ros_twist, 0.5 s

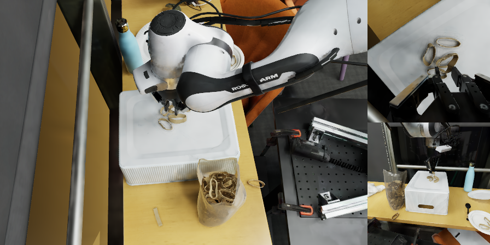R 707 -87 219, 2 0 -100, -94 34 -2, 30. Camera 640 332 985, 4 -44 -90, -100 -6 -1

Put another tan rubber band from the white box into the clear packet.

twist: {linear: {x: -0.001, y: 0.000, z: -0.003}, angular: {x: 0.00, y: 0.00, z: 0.00}}
gripper: {position: 0.000}
